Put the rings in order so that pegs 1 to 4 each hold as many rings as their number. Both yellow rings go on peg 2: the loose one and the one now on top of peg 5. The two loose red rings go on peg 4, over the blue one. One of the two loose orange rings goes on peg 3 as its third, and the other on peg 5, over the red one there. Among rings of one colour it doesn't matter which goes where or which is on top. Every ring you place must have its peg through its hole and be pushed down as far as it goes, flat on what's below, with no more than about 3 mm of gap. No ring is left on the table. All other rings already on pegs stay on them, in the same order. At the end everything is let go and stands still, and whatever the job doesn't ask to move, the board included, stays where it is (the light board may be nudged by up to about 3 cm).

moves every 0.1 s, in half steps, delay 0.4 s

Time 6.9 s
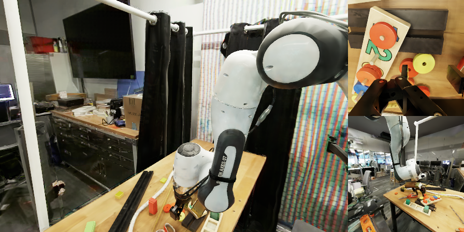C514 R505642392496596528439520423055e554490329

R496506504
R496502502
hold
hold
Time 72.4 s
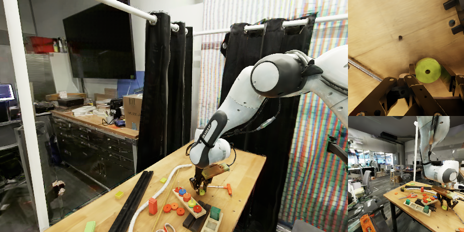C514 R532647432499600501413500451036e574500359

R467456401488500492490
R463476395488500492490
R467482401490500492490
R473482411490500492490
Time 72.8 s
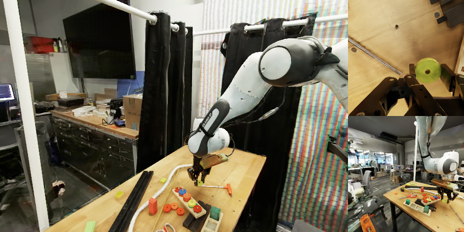C514 R528634430500600501413500451036e574493354

R482488423492500492490
R490492436492500494490
R496496446492500494490
R499496452492500494490
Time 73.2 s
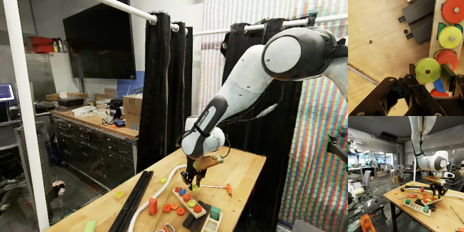C514 R520633417502600498413501451036e572490349

R503500462494502496490
R505502470494500496490
R507506476
R507510480
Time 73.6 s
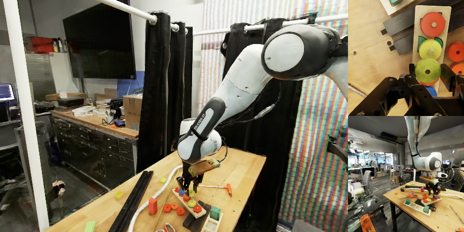C514 R517635411504600496413501450036e570490347

R505510482
R502510484
R500508486
R500504488
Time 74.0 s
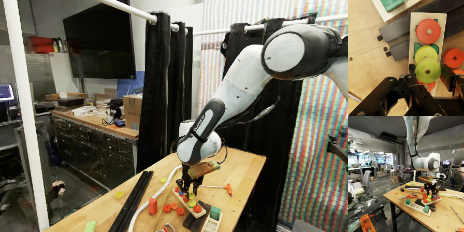C514 R517636409505600495413501451036e569490347

R498502490
R498500490
R498498492
R498498492
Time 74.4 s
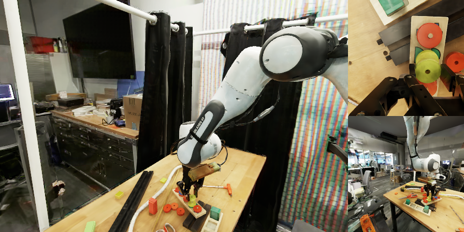C514 R518638408505600494413502450036e569491347

R498498492
R498498492
R500498494
R502498496
R504498496
R504498498
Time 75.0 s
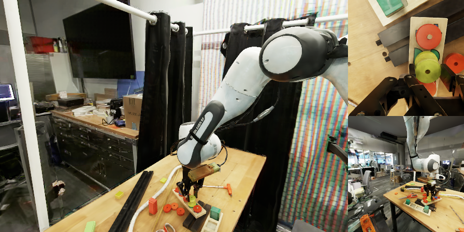C514 R517638407505600494413502450036e569491347

R504498498
R504498498
R504498498
R504498498
R504498498
R504498498
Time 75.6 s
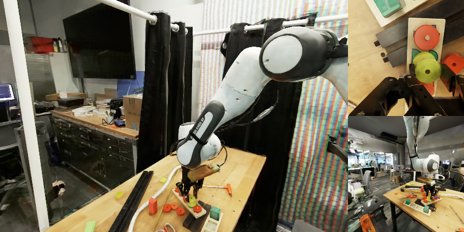C514 R517638407505600494413502450036e569491347

R502498498
R502498498
R502498498
R502498498
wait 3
R498496502
R498496502
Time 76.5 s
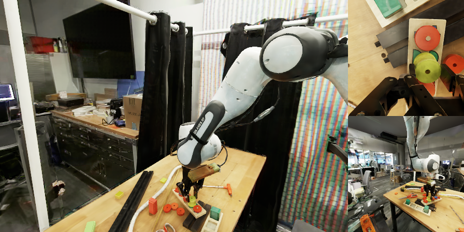C514 R518638407505600494413502450036e569491347

R498496502
R498496502
hold
hold
hold
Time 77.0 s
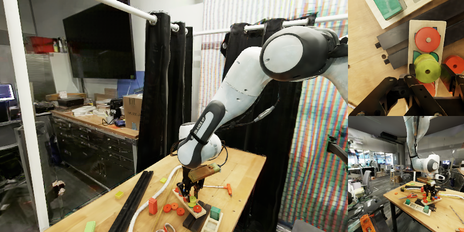C514 R518638406506600493413502450036e569491347

hold
hold
R498500500
R498496502
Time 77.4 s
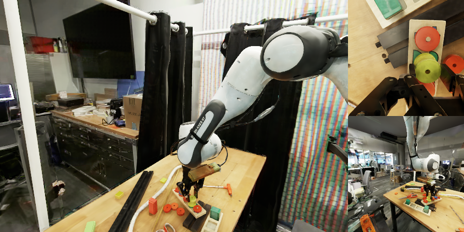C514 R518637406506600493413502450036e569491347

R498498502
R498500502
R498502500
R498504500
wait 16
R498500504
R498496504
R498494506
R498496504
R500498504
R500500502
R502502502
hold
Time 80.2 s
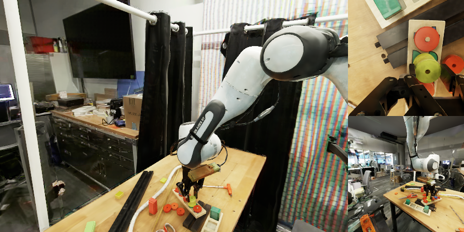C514 R517637406506600493413502450036e569491347

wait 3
R500502502
R500504502
R500504502
R500506502
R500506504
R498506504
R498504506
R498504506
R498504506
